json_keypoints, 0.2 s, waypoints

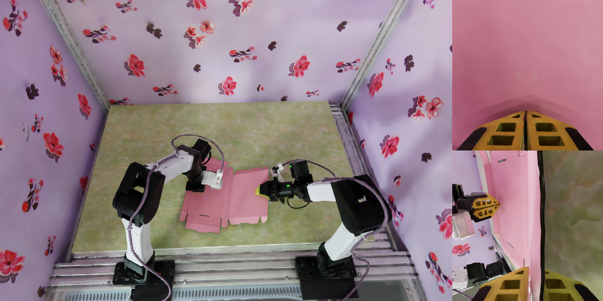R 266 -98 55, 12 88 -46, -7 -45 -89, 2. L 303 123 28, -2 -13 -99, -99 13 0, 0. Camera -150 43 986, 55 -2 -84, -3 -100 1
{"right": {"points": [251.1, -203.3, 109.8, 266.5, -92.8, 64.4, 265.0, -102.6, 45.2]}, "left": {"points": [304.9, 139.0, 146.9, 292.9, 124.4, 28.0, 312.7, 121.8, 28.0]}}

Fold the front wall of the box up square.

{"right": {"points": [251.0, -203.3, 109.8, 266.4, -93.2, 63.7, 265.0, -102.2, 45.9]}, "left": {"points": [300.3, 137.7, 140.0, 289.4, 126.3, 20.7, 309.2, 123.7, 20.8]}}
